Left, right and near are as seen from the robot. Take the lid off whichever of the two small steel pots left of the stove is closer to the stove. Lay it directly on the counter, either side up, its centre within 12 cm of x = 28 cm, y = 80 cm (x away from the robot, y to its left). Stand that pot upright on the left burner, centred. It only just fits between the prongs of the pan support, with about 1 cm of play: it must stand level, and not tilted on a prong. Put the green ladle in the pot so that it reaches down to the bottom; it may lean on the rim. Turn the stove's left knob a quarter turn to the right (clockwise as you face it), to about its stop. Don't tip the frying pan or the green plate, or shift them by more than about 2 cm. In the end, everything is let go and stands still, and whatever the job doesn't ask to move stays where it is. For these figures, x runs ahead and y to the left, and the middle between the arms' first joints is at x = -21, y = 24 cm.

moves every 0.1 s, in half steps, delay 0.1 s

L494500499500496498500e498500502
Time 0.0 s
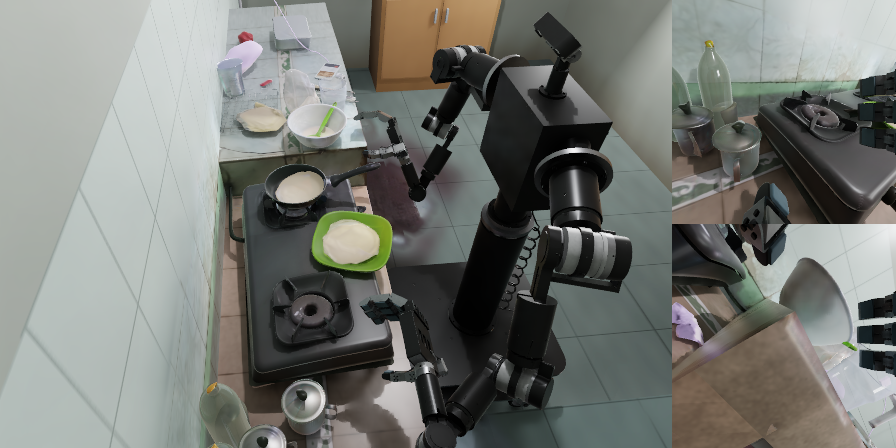C547 R527777623407537492519528406114e611774636 L528775394421560493461458582114e595764376

R504500500 L474504495505488492500e496500504
R504500502 L453508491509478487500e491498505
L433512483514466481500e487498511
L420516478516458475500e485498513
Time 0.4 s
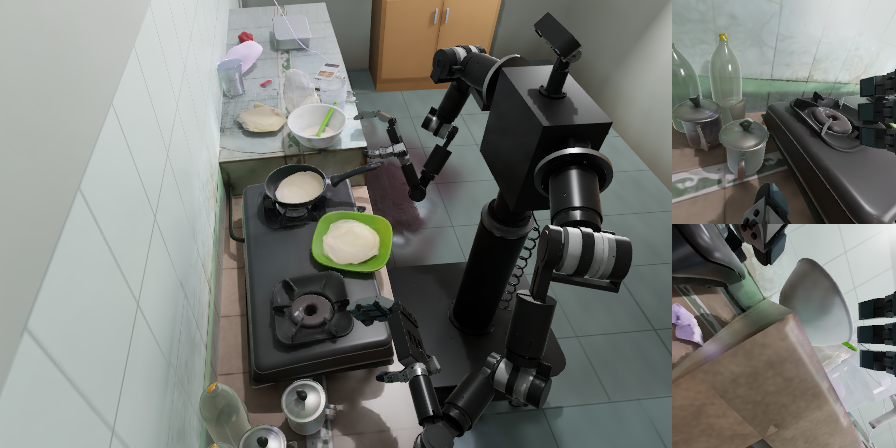C547 R527777623407537492519528406114e611774636 L519776392428568485445458572114e593763377

L414522475519454470500e481496514
L410528471523452468500e478494516
L409534465525450468500e476494516
L415538464525450466500e476494516
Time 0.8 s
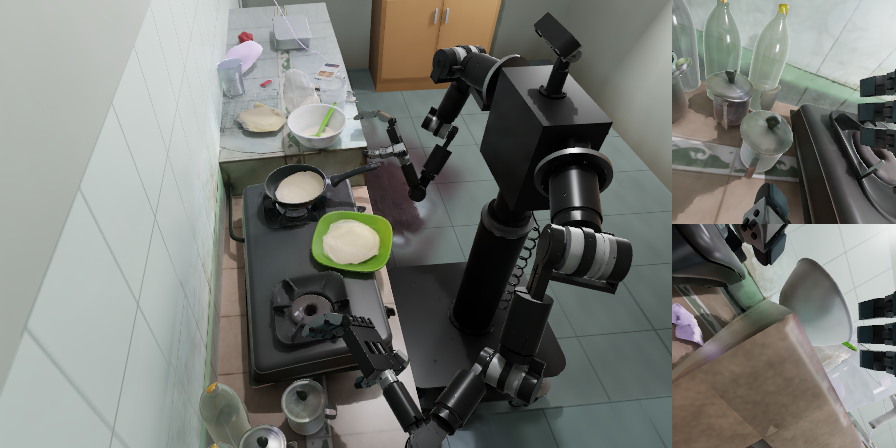C547 R527777623407537492519528406114e611774636 L500781385454586477415465540114e589762380

L425540466523454468500e479492514
L433542467521458470500e479492514
L444540472521464474500e481492512
L456534478516468477500e485494511
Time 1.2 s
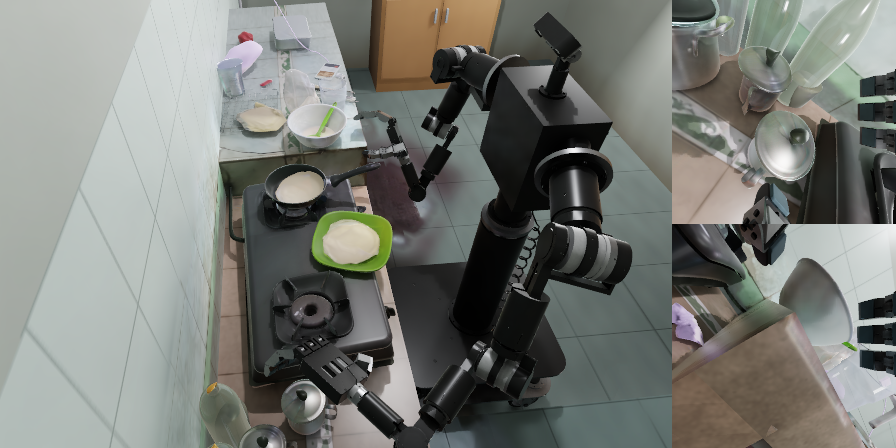C547 R527777623407537492519528406114e611774636 L486790379481597483402482506114e585761383

L470526483512476483500e489496509
L483518488507486491500e493498505
L494508495502496496500e498498502
hold
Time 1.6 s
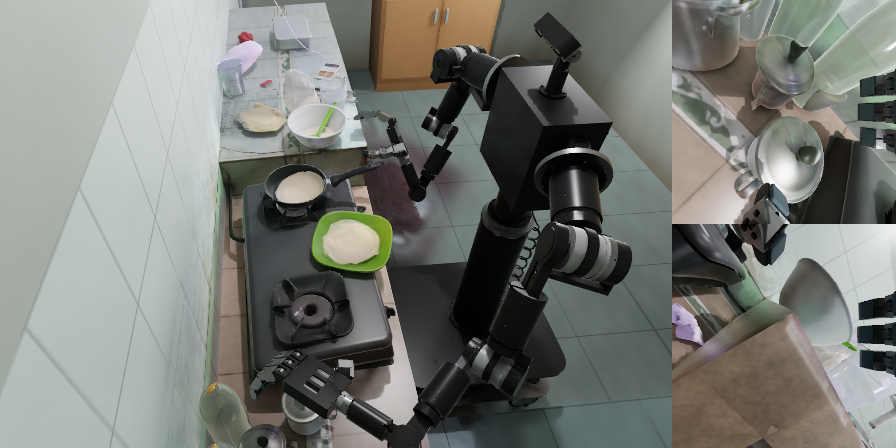C547 R527777623407537492519528406114e611774636 L481793376491599487401490494114e583760384

hold
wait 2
L495510508500498500483
L489518513500500500483
L491516513
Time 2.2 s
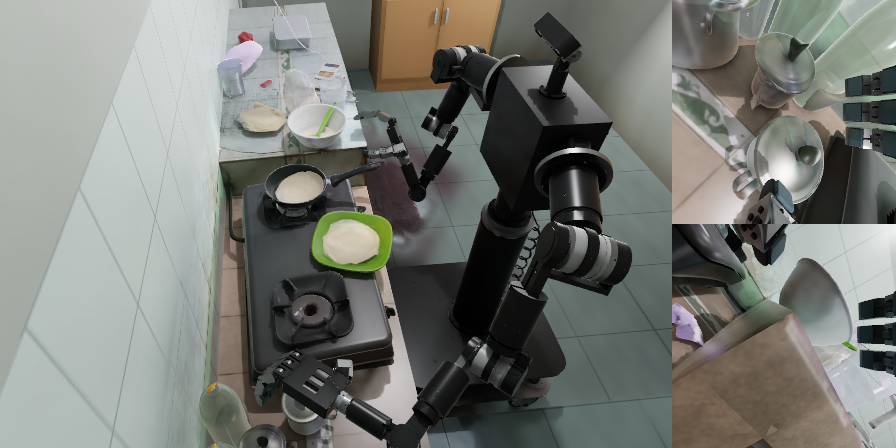C547 R527777623407537492519528406114e611774636 L480795378491599487401490494098e582760385

L491516511502500500482
L491522509500498500483
L495514506
L495516506500500500482
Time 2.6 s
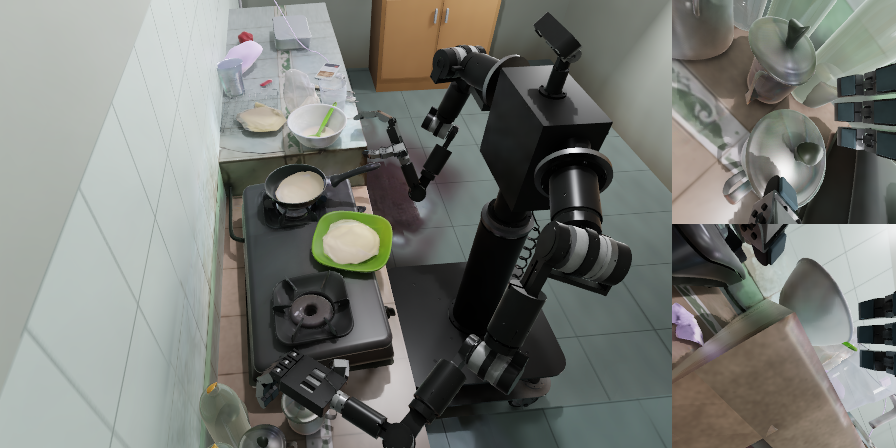C547 R527777623407537492519528406114e611774636 L479799380491599488401490494080e581759386

L493522505500500500483
L498514504
L500502502500500500460
L500500500500500500460
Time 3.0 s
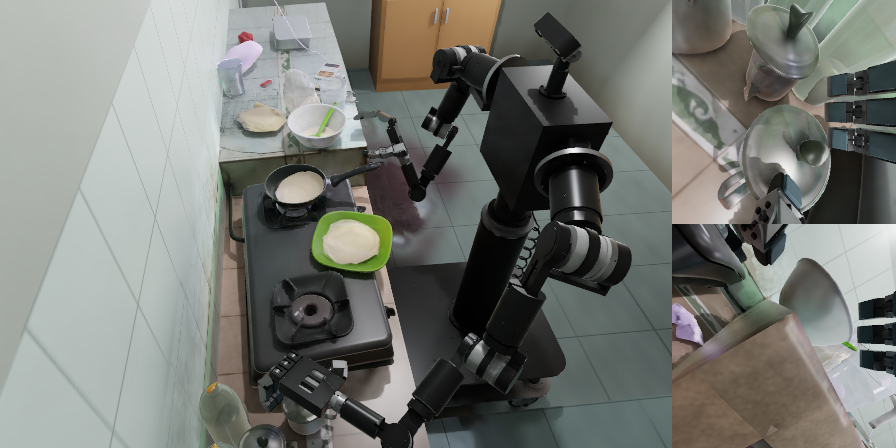C547 R527777623407537492519528406114e611774636 L478802381491599487401491494020e580759386

L500500500500500500488
L500500500500500500484
L500502500500500500506
L500502500
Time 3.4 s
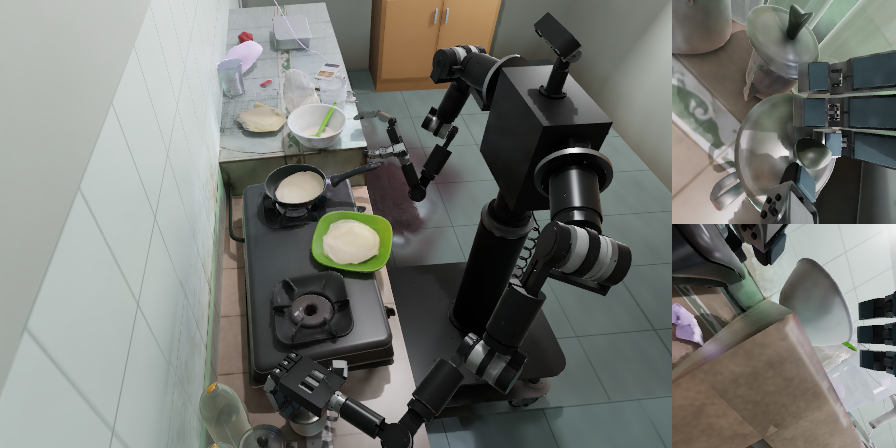C547 R527777623407537492519528406114e611774636 L478802380491599487401490494004e580759386

L500500500500500500505
hold
hold
hold
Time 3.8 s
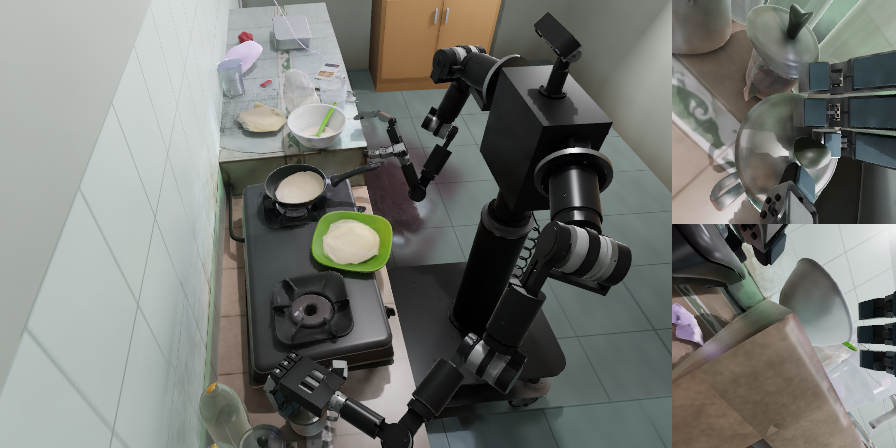C547 R527777623407537492519528406114e611774636 L478802381491599487401491494006e580759386

hold
L500488498
L502476498
L502472498
L504474498
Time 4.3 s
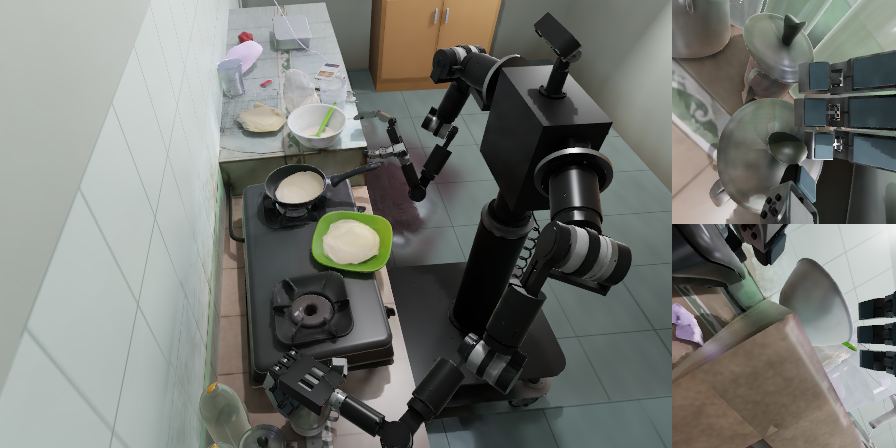C547 R527777623407537492519528406114e611774636 L478798381491599488401490494005e581759386

L504474498
L502474498
L502474498
L504474498
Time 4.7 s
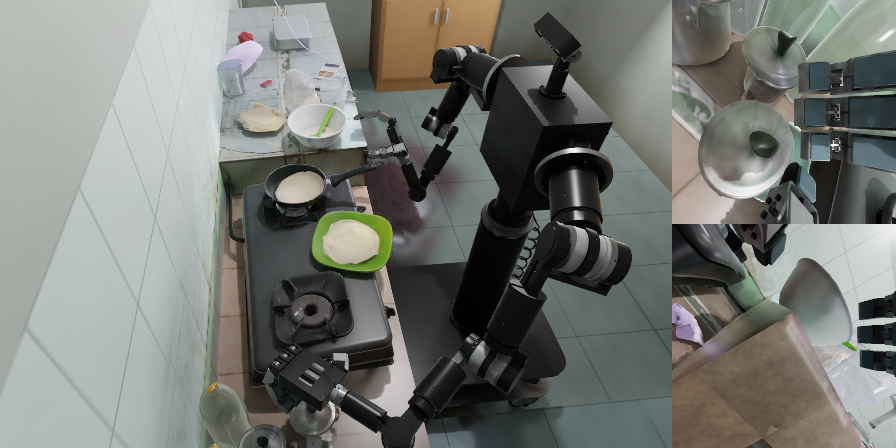C547 R527777623407537492519528406114e611774636 L479792381491599488401490494005e581760387

L502484498
hold
hold
hold
